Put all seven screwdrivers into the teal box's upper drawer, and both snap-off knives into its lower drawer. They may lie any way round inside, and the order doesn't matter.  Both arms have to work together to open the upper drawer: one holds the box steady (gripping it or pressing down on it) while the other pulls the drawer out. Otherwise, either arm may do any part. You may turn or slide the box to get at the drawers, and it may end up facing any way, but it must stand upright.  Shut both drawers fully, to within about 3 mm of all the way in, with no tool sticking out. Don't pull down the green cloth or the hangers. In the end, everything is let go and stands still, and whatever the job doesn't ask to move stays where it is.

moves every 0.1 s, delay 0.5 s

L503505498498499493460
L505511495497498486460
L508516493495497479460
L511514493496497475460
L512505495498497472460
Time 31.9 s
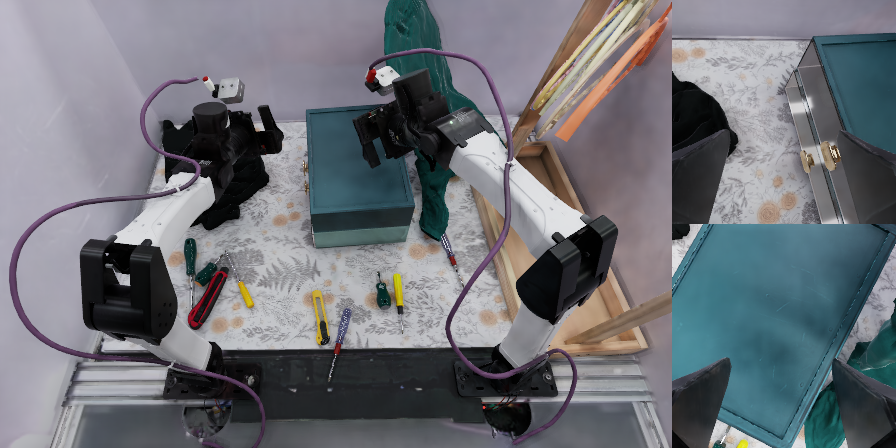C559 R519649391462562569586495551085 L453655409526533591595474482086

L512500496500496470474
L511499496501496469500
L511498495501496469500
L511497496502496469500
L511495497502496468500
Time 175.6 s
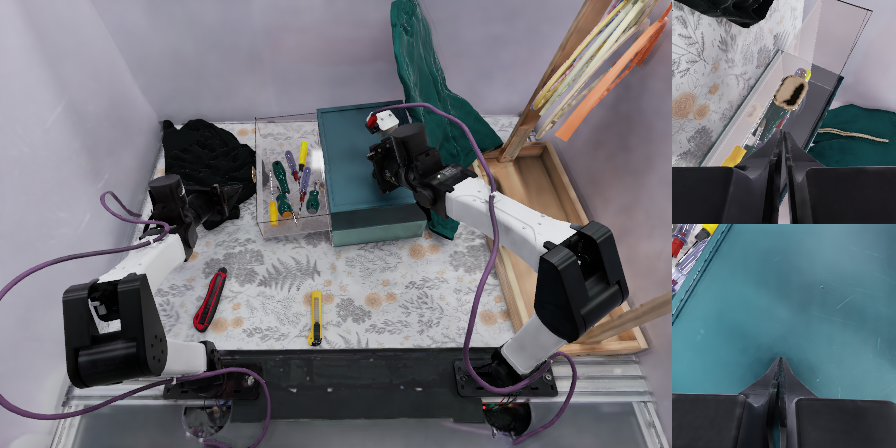C559 R516668387456553573585499553000 L436677386522547586496413549000

R507537482486499493500 L506501500
R507537482486499493500 L506501500
R507537482486499493500 L506502499499501498500
R507536482486499493500 L506502499
R507537482486499493500 L504501499
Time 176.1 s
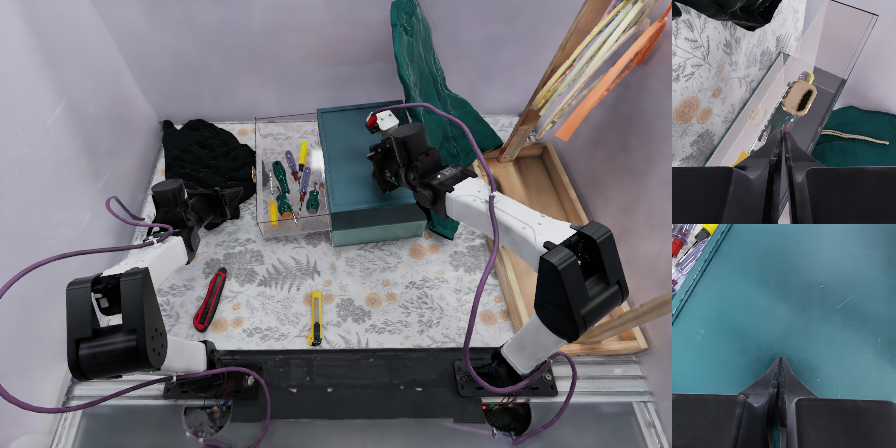C559 R516668387456553573585499553000 L436680386522546586494413548000

R507536482486499493500 L502501500
R507537482486499493500
R507536482487499493500
R507537482486499493500
R507537482486499493500
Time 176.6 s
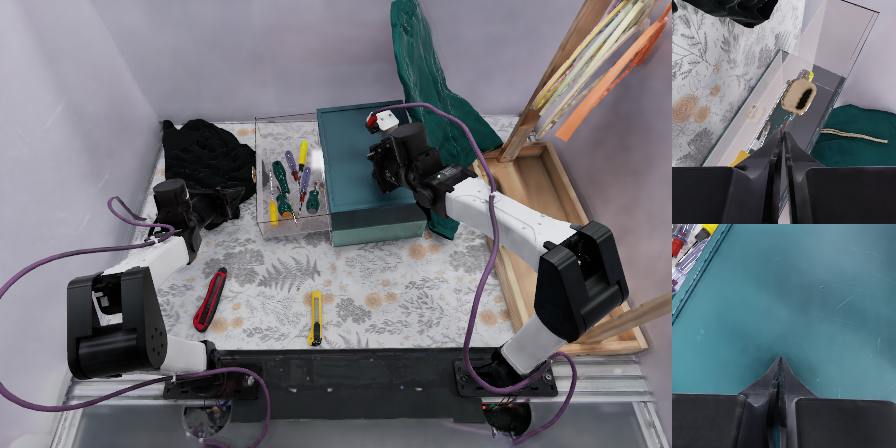C559 R516668387456553573585499553000 L437680386523546586494413548000

R507537482486499493500
R507537482486499493500 L514496502
R507537482486499493500 L529493504
R507537482486499493500 L533492505
R507536482486499493500 L533490507500497500500
R507537482486499493500 L531488510501495500500
R507537482486499493500 L533487511502495500500
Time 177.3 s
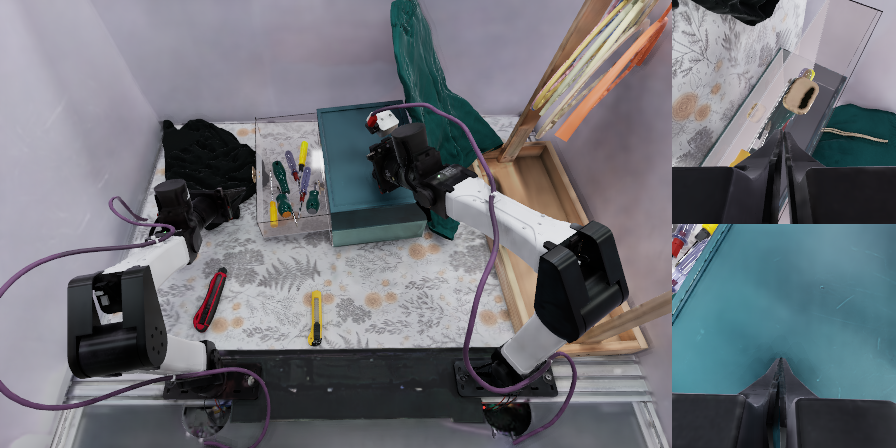C559 R516668387456553573585499553000 L438680386524546585493413549000

R507536482486499493500 L537486513502495500500
R507537482486499493500 L537486516503495500500
R507537482486499493500 L535486518503494500500
R507536482486499493500 L536486518503494500500
R507537482486499493500 L534487517504493499500
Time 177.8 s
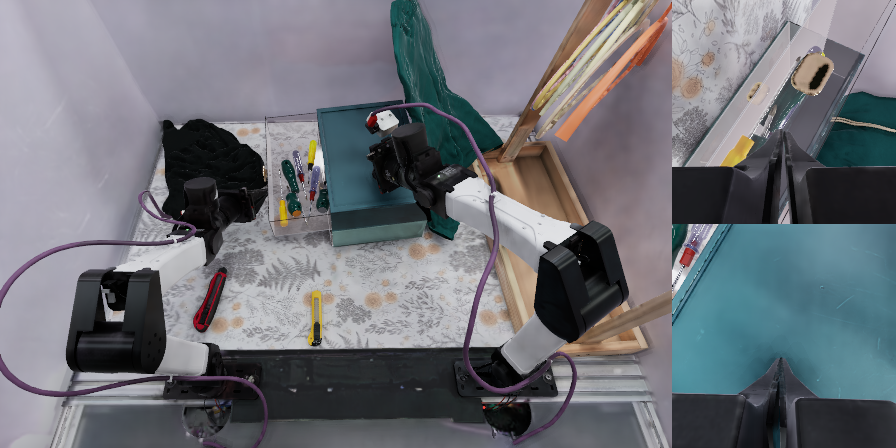C559 R516668387456553573585499553000 L453681385528548583495414551000

R507536482486499493500 L531487517504493499500
R507537482486499493500 L522487515504494499500
R507537482486499493500 L516487515504494500500
R507537482486499493500 L513486515504494500500
R507537482486499493500 L512487515504494500500
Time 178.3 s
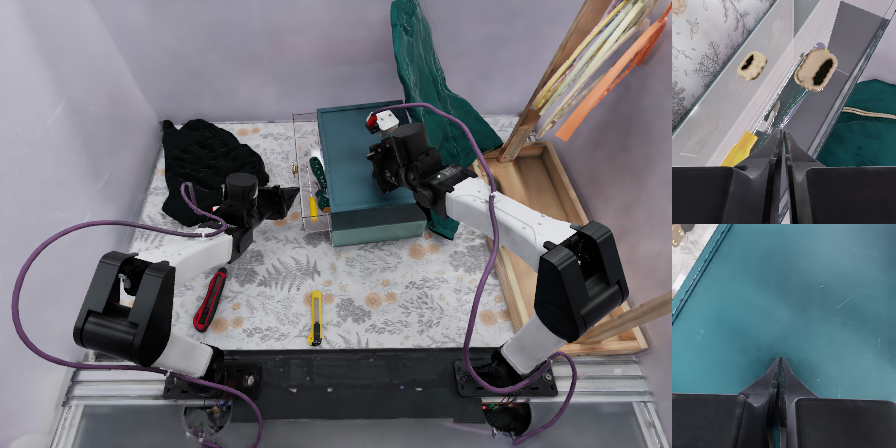C559 R516668387456553573585499553000 L471681387529549582496415552000

R507537482486499493500 L512488513504495499500
R507537482486499493500 L510488512504496499500
R507537482486499493500 L508488512504496499500
R507537482486499493500 L507487512505496500500
R507537482486499493500 L508486512505496499500
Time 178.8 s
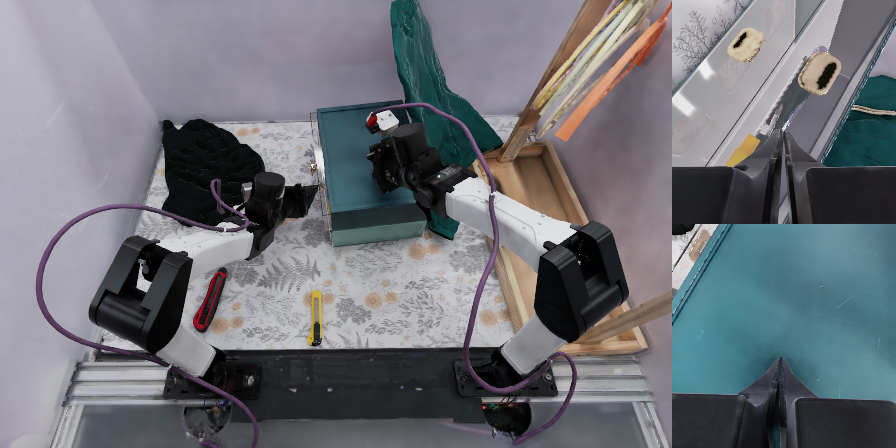C559 R516668387456553573585499553000 L481682388528549582495415552000

R507537482486499493500 L507485511505497499500
R507537482486499493500 L507485511504498499500
R507537482486499493500 L509484510505499499500
R507537482486499493500 L509483509505499498500
R507537482486499493500 L509483508504500498500
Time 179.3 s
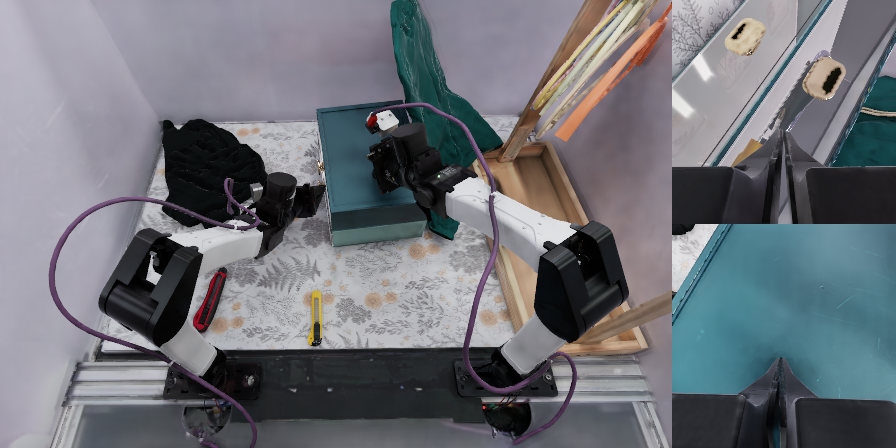C559 R516668387456553573585499553000 L485683389526550583494415553000

R507537482486499493500 L509483507504500498500
R507537482486499493500 L509482507504500498500
R507537482486499493500 L509482507504500498500
R507537482486499493500 L509482507504501498500
R507537482486499493500 L509483506504501498500
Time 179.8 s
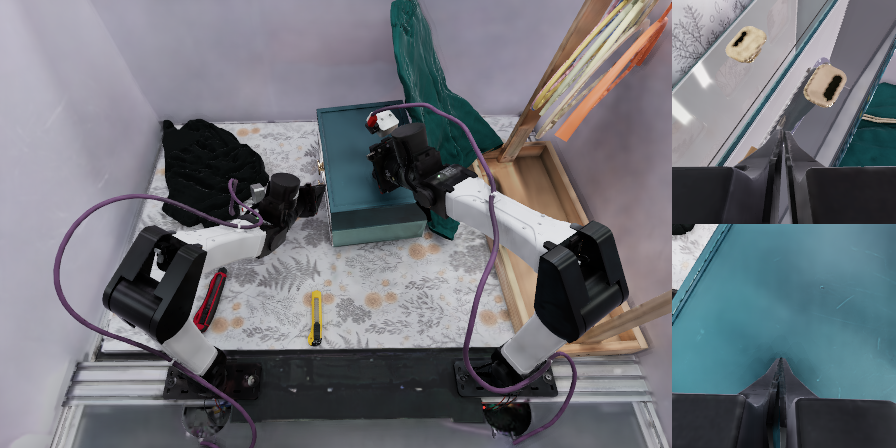C559 R516668387456553573585499553000 L485684390523550584494415552000

R507537482486499493500 L509486504504502498500
R507537482486499493500 L509488502503502498500
R507537482486499493500 L509488502503502497500
R507537482486499493500 L509489502503503497500
R507536482487499493500 L509489502503503497500
R507537482486499493500 L509489502503503497500
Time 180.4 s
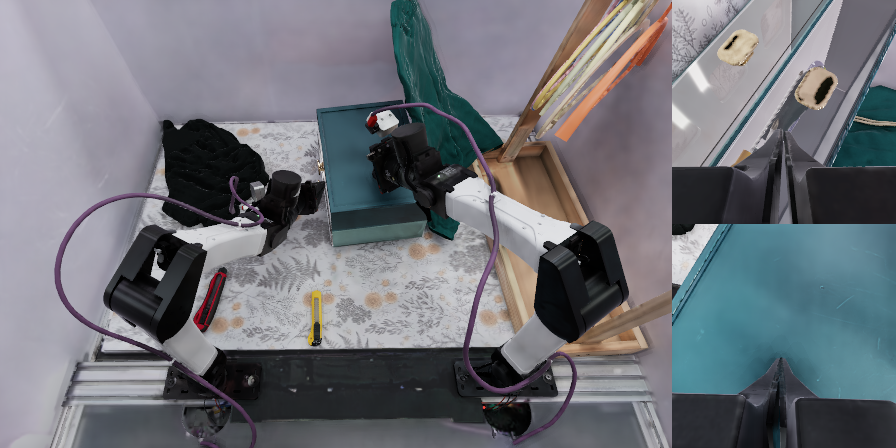C559 R516668387456553573585499553000 L485683391521549585494414551000

R507537482486499493500 L494489500503503498500
R507537482486499493500 L479489498503503498500
R507537482486499493500 L471490497503503498500
R507536482487499493500 L459492494502502498500
R507537482486499493500 L447502492498500501500
R507537482486499493500 L444513490495499503500
R507537482486499493500 L456524495486500503500
R507537482486499493500 L470534497478501503500
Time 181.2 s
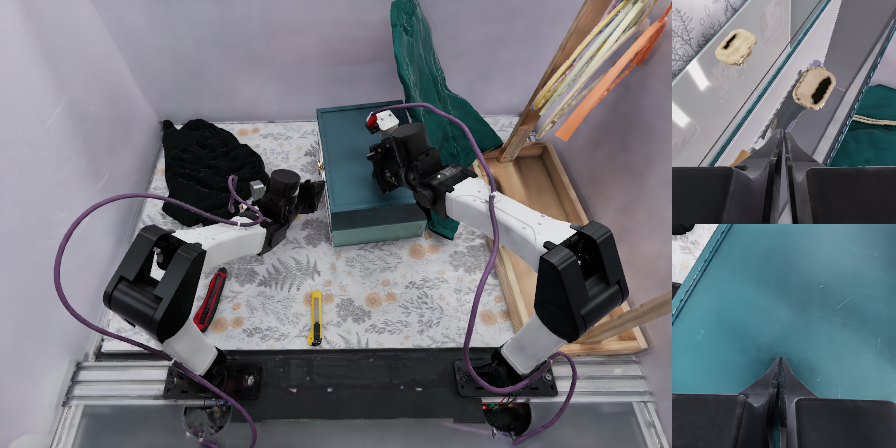C559 R516668387456553573585499553000 L484682392523548585493414551000

R507536482486499493500 L484541500470501502540
R507536482486499493500 L490542504467501501540
R507536482486499493500 L489547502464500501540
R507537482486499493500 L487551498462498500534
R507537482486499493500 L486552496461497500530
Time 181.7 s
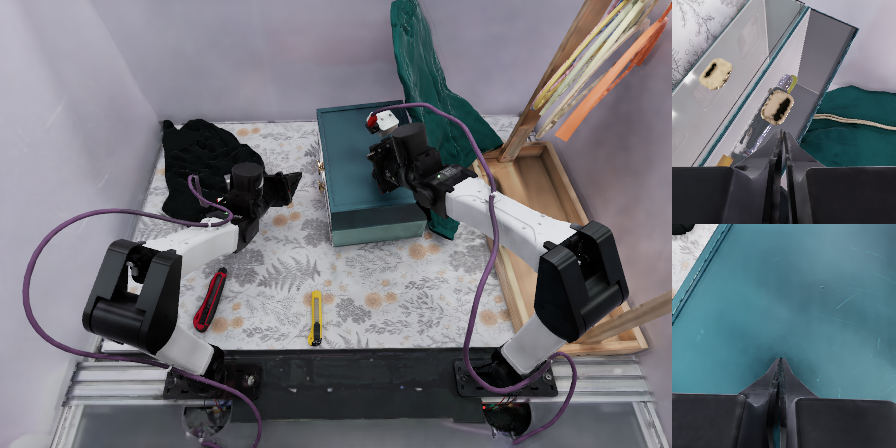C559 R516668387456553573585499553000 L471677394526546585489414550000

R507537482486499493500 L486550495461497500518
R507537482486499493500 L488549492466497501500
R507536482487499493500 L488547489471497501500
R507536482486499493500 L488544485476497502500
R507537482486499493500 L488538486480497502500
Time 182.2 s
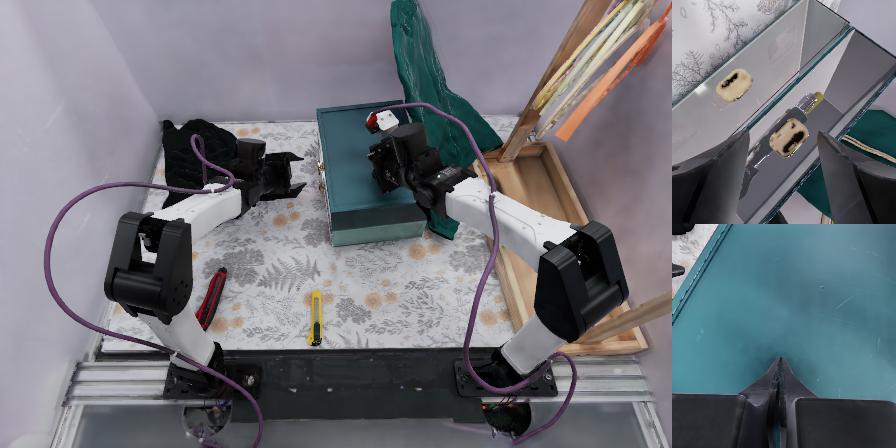C559 R516668387456553573585499553000 L472683401531567568491431572062

R507537482486499493500 L488531489484496502500
R507537482486499493500 L488526490486496502500
R507537482486499493500 L488523490487496502500
R507537482486499493500 L487521489489497502500
R507537482486499493500 L488521489490497502500
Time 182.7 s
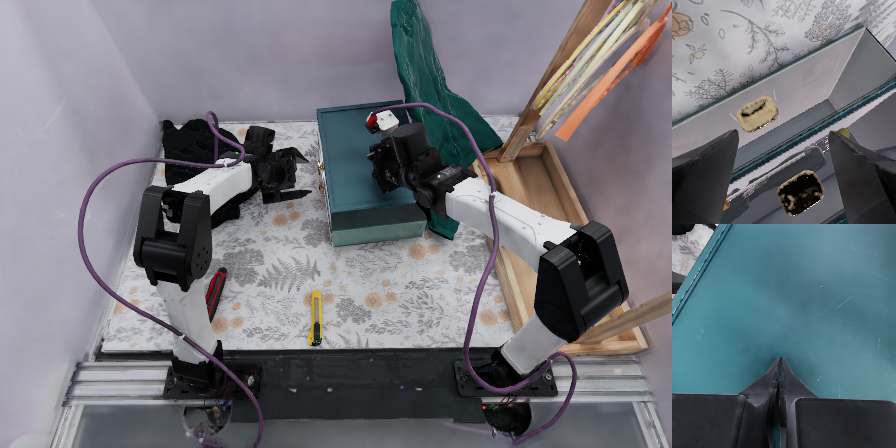C559 R516668387456553573585499553000 L475695405533581548491452587071

R507536482486499493500 L488522488490497503500
R507537482486499493500 L488523489491497503500
R507537482486499493500 L487521490491497503500
R507537482486499493500 L487517490492497503500
R507537482486499493500 L487514490493497503500
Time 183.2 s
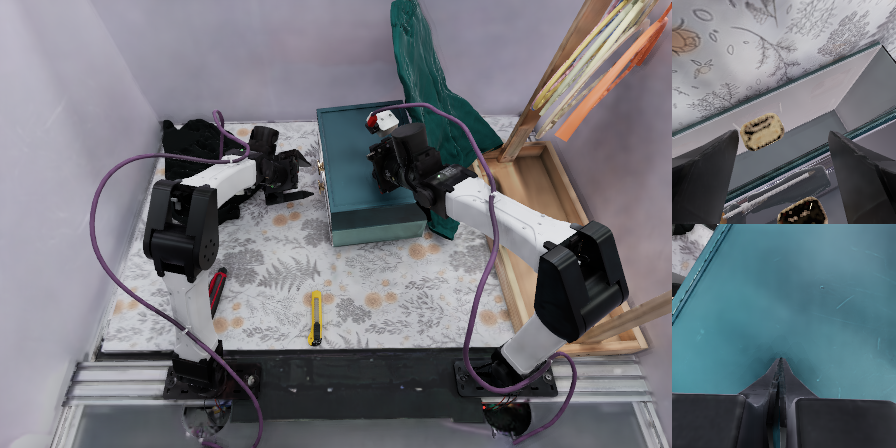C559 R516668387456553573585499553000 L475699406533584543490458590071

R507537482486499493500 L487513490493497503500
R507537482486499493500 L487512490493497503500
R507536482487499493500 L487513490493497503500
R507536482486499493500 L488512490493497503500
R507537482486499493500 L490511491494498503500
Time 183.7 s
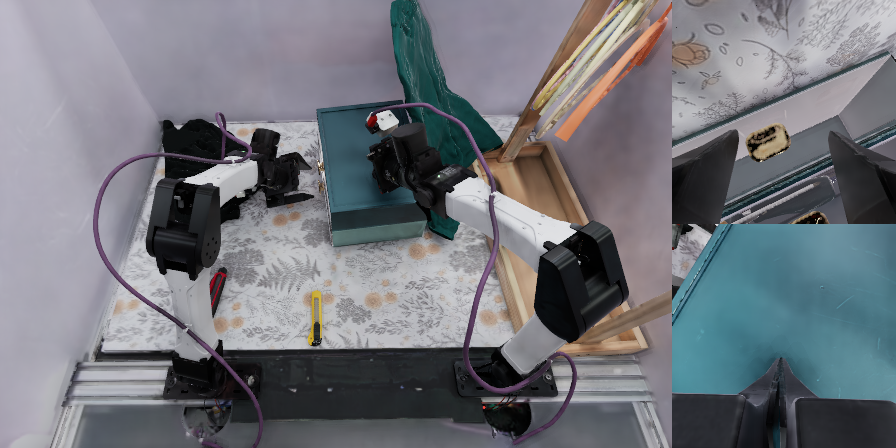C559 R516668387456553573585499553000 L475702406533585541489460591071

R507537482486499493500 L491510493495498502500
R507536482486499493500 L492508496497498502500
R507537482486499493500 L494506498
R507537482486499493500 L496504499
R507537482486499493500 L498503498
R507537482486499493500 L499503498
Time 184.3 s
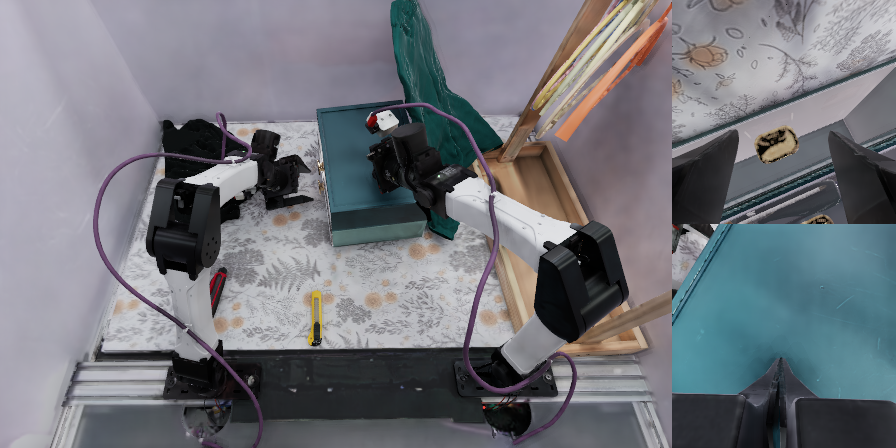C559 R516668387456553573585499553000 L475703404532587538489463592071

R507537482486499493500 L500503498
R507537482486499493500 L500502499
R507537482486499493500
R507537482486499493500
R507537482486499493500
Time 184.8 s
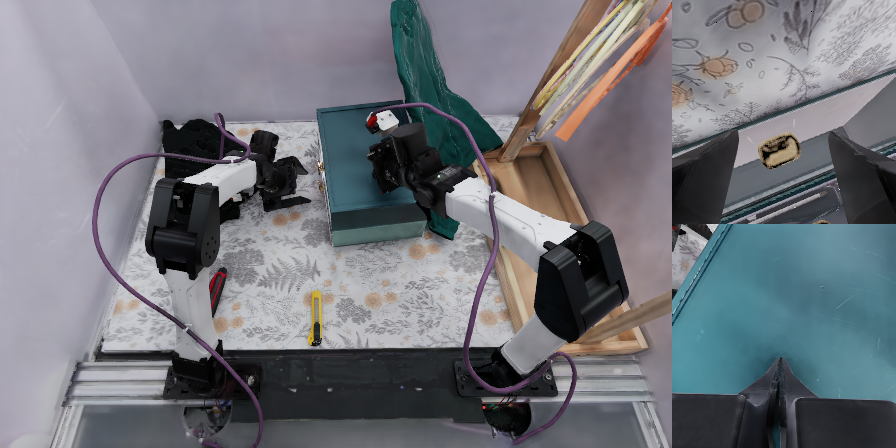C559 R516668387456553573585499553000 L473704403530588537488465593071

R507536482486499493500 L509500502
R507537482486499493500 L518500503500501499500
R507537482486499493500 L525499504
R507537482486499493500 L530496506
R507537482486499493500 L531489509503502499500
R507536482487499493500 L528485511504501499500
R507536482486499493500 L521485510504500499500
R507537482486499493500 L517487508503500499500
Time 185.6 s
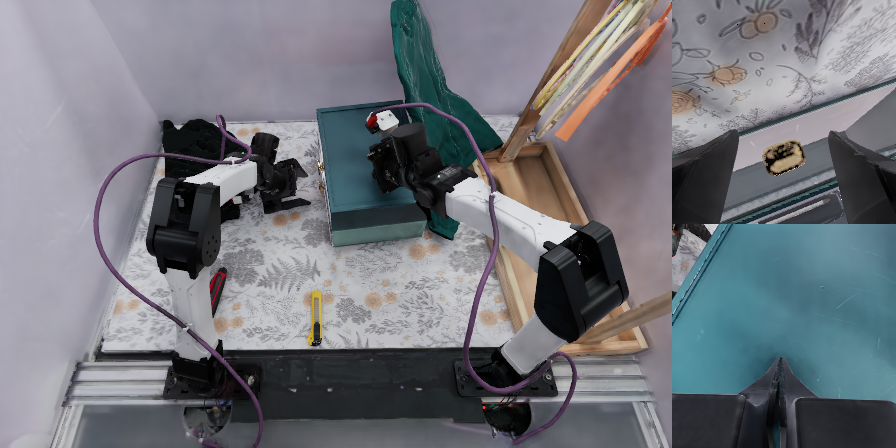C559 R516668387456553573585499553000 L473706402529589535487467594071

R507537482486499493500 L514489507
R507537482486499493500 L512489507
R507537482486499493500 L510488507503501500460
R507537482486499493500 L510488506503501499460
R507537482486499493500 L510487506503501499460
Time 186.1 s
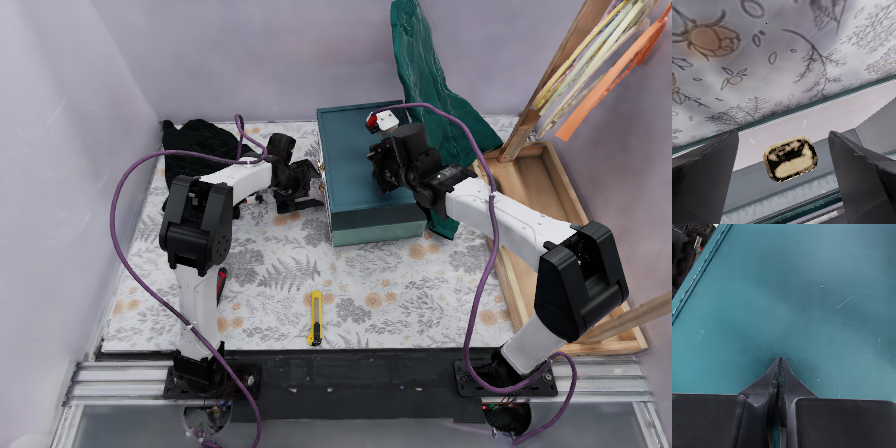C559 R516668387456553573585499553000 L482707403530589534489467594071

R507537482486499493500 L511489502502502499463
R507537482486499493500 L510490502502502499463
R507536482487499493500 L509490501502502499463
R507537482486499493500 L499490500502502498490
R507537482486499493500 L491490500502502498490
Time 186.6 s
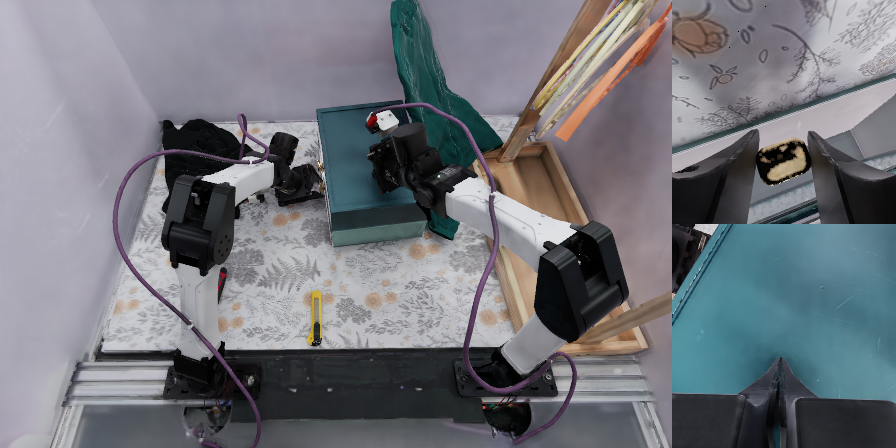C559 R516668387456553573585499553000 L482707404529589536487466593038

R508536482487499493500 L476491498502502500490
R507536482487499493500 L463491496501502501490
R508537482486499493500 L452491493501501503490
R507537482486499493500 L442491492502500505490
R507537482486499493500 L439491492502499506490
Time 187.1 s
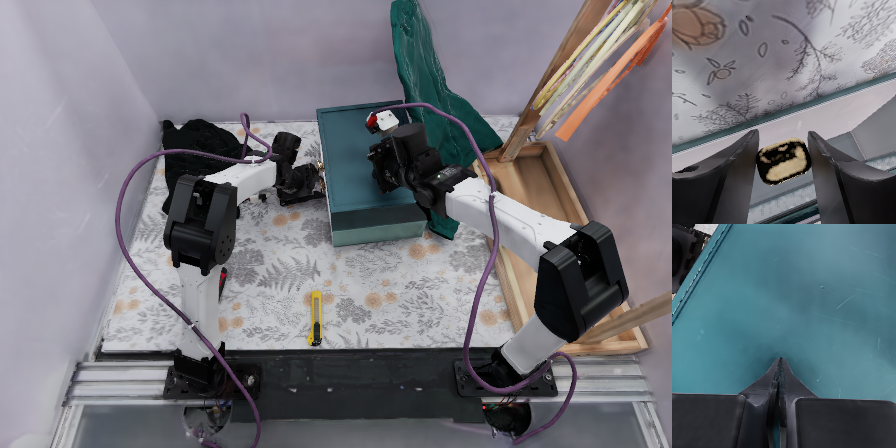C559 R516668387456553573585499553000 L483707404528589536487467593038

R507537482486499493500 L442492493502499506490
R507537482486499493500 L457491495503499505490
R507537482486499493500 L462491495503500504490
R507537482486499493500 L466491496504500503490
R507537482486499493500 L466491496504500502490
R508537482486499493500 L467491496504500502490
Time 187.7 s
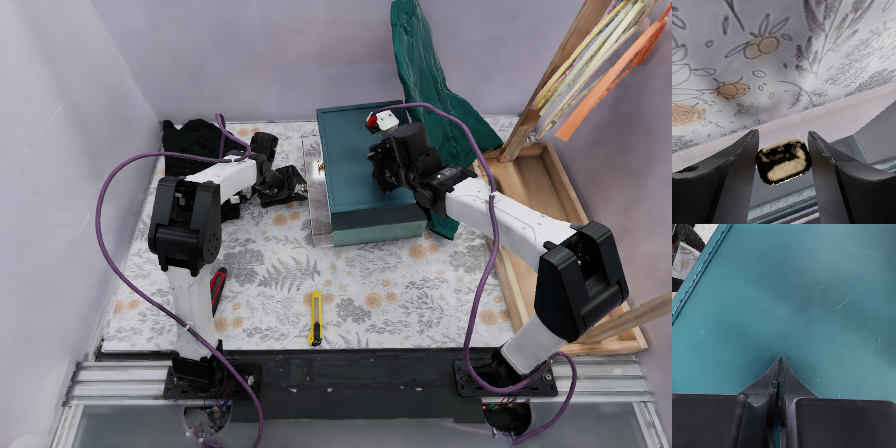C559 R516668387456553573585499553000 L469707403526591534488468594038

R507537482486499493500 L471491497504500502490
R507537482486499493500 L475491497504500502490
R507537482486499493500 L479491498504500502490
R507537482486499493500 L480491498505500502490
R507537482486499493500 L479491498505500502490
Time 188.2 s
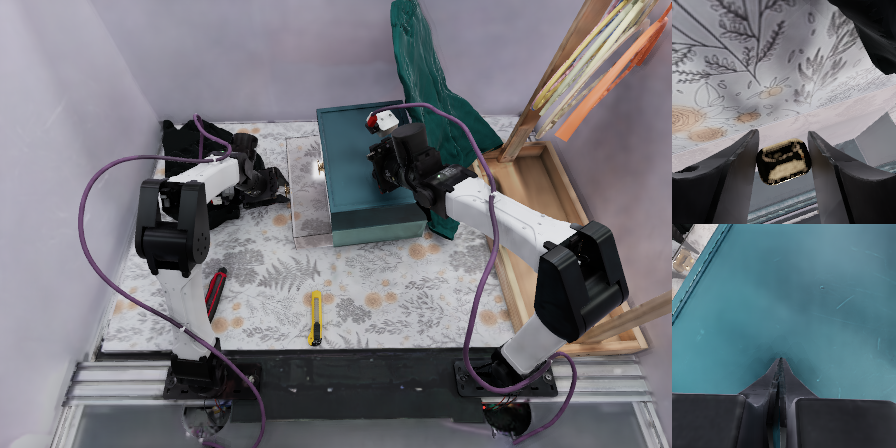C559 R516668387456553573585499553000 L458707401524591533489469594038

R507537482486499493500 L478491498505500502490
R507537482486499493500 L480491498505500502490
R507537482486499493500 L484491499505500502490
R507537482486499493500 L487491499505500502490
R507537482486499493500 L488491499505500502490
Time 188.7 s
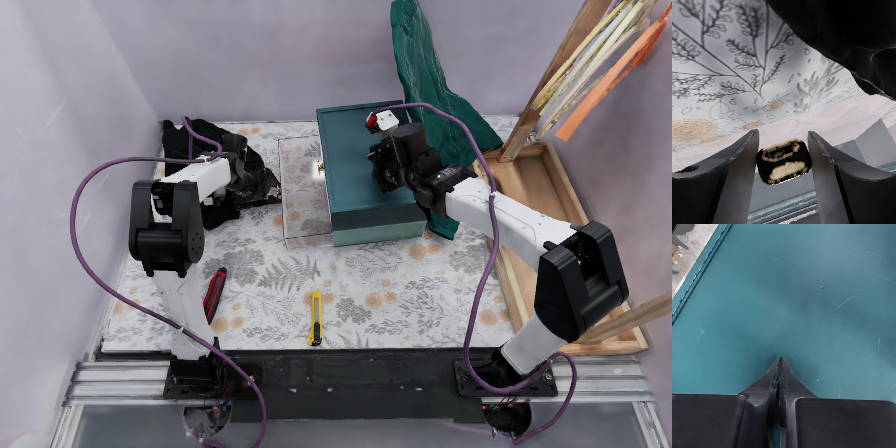C559 R516668387456553573585499553000 L454707401523592532489469595038

R507536482486499493500 L488491499505500502490
R507537482486499493500 L488491499505500502490
R507537482486499493500 L490491500504500502490
R508537483487499493500 L495491501504500501490
R508536483487500492500 L500492503503501500490
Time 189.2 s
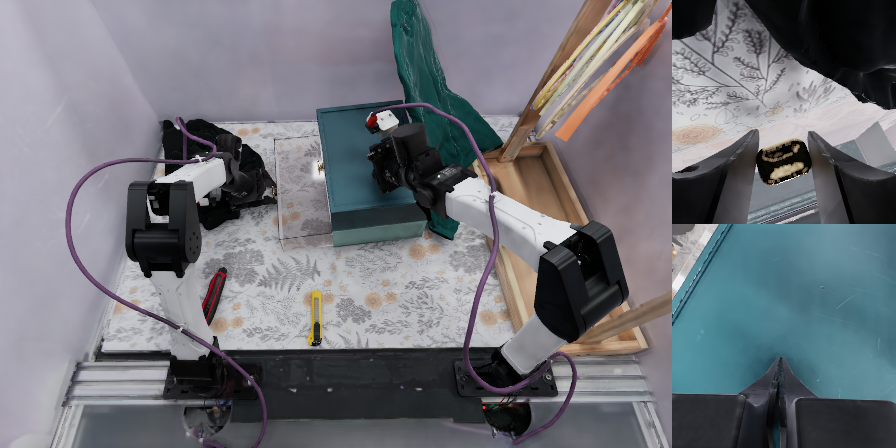C559 R516668387456553573585499553000 L451707401523592532489469595038

R508536483487500492500 L503492503503501500490
R508537483487500492500 L503492504503502499490
R508537483487500492500 L503492504503502499490
R508537483487500492500 L503492504503501499526
R508536483487500492500 L503493504503502499526
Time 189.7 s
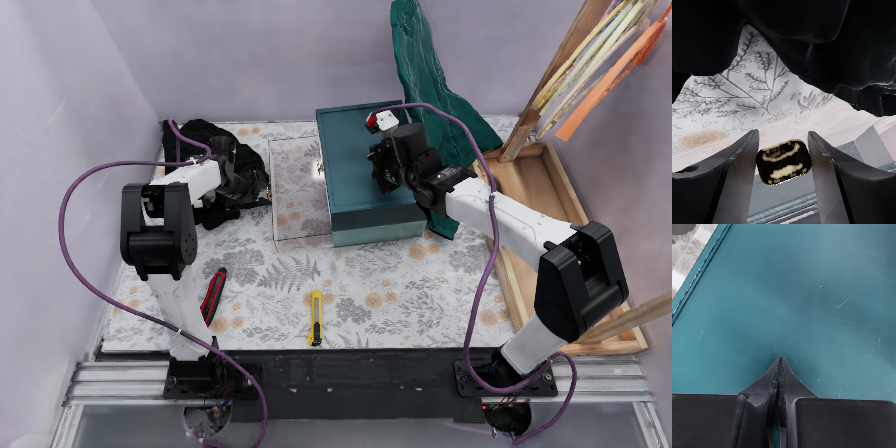C559 R516668387455553572585499553000 L447707400521592534488468594038

R508537483487500492500 L503493504503501499525
R508537483487500492500 L501504501
R508536483487500492500 L497509498495497499500
R508537483487500493500 L493502497494497499500
R508537483487500493500 L489485493495497499500
R508537483487500492500 L487469489495497499500
